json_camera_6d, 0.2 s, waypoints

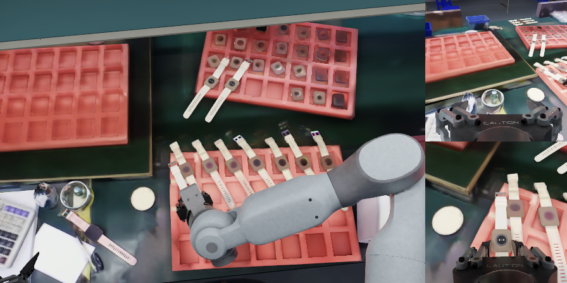R -68 152 1008, -23 -12 97, 89 -42 16, 36. L -420 225 785, 24 -53 82, 96 25 -12, 101. Camera 1042, 0 -36 -93
{"right": {"position": [-0.068, 0.152, 1.008], "rotation": [-0.390, -0.898, -0.203, 0.892, -0.423, 0.160], "gripper": 0.036}, "left": {"position": [-0.420, 0.225, 0.785], "rotation": [0.146, -0.812, -0.564, 0.961, 0.252, -0.115], "gripper": 0.101}}

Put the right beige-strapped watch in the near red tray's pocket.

{"right": {"position": [-0.068, 0.153, 1.010], "rotation": [-0.395, -0.894, -0.211, 0.888, -0.430, 0.160], "gripper": 0.051}, "left": {"position": [-0.420, 0.225, 0.785], "rotation": [0.146, -0.812, -0.564, 0.961, 0.252, -0.115], "gripper": 0.101}}
